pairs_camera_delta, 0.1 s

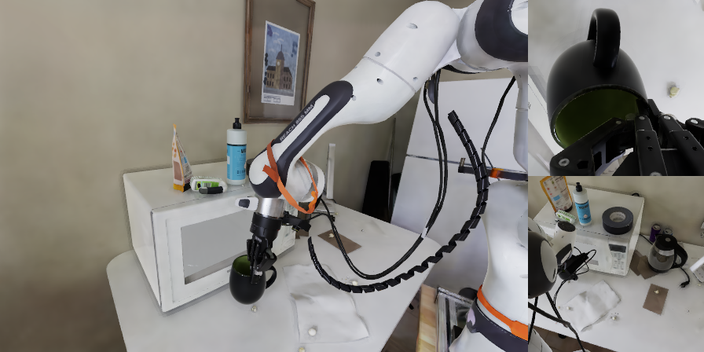R -25 264 569, -20 98 -1, 45 9 -89, 7. Camera 544, 4 -96 -28

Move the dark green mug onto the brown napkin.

position x=+46 y=-20 z=+4 rotation rx=-0.6 ry=+13.4 rz=+4.3 grip=-7
